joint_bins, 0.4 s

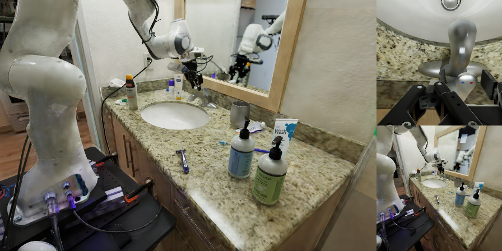R joints 17 26 -8 -107 -10 151 29, 712 106 116, 33 -7 -94, 21 98 0, 51. Camera -95 -575 400, 66 61 -44, 68 -73 1

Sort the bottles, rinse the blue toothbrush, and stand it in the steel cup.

127 128 129 129 129 126 127 0
